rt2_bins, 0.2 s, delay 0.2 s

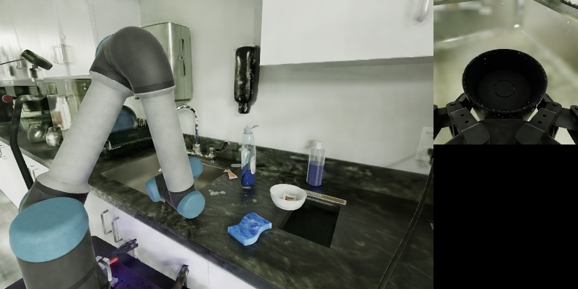R 502 204 -29, 35 74 -57, 90 -43 0, 82. Camera -109 -457 410, 79 54 -28, 56 -83 -1

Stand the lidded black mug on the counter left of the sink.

0 114 146 156 128 128 128 130
